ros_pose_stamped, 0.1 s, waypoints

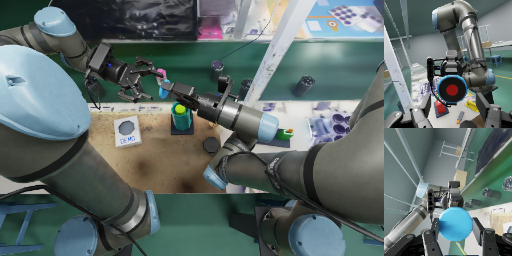R 397 84 311, 44 90 -1, 22 -12 -97, 56. L 412 118 307, -40 -92 -1, -89 39 -24, 74. Camera 72 7 749, 41 1 -91, 0 -100 -1
right_pose: {position: {x: 0.3974, y: 0.0837, z: 0.3110}, orientation: {x: -0.706, y: 0.072, z: -0.245, w: 0.661}}
right_gripper: {position: 0.0561}
left_pose: {position: {x: 0.4116, y: 0.1178, z: 0.3068}, orientation: {x: 0.314, y: -0.636, z: 0.454, w: 0.539}}
left_gripper: {position: 0.0744}

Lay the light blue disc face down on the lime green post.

right_pose: {position: {x: 0.3944, y: 0.0686, z: 0.2975}, orientation: {x: -0.760, y: 0.081, z: -0.224, w: 0.604}}
right_gripper: {position: 0.0156}
left_pose: {position: {x: 0.4239, y: 0.1573, z: 0.2768}, orientation: {x: 0.431, y: -0.598, z: 0.464, w: 0.491}}
left_gripper: {position: 0.0736}
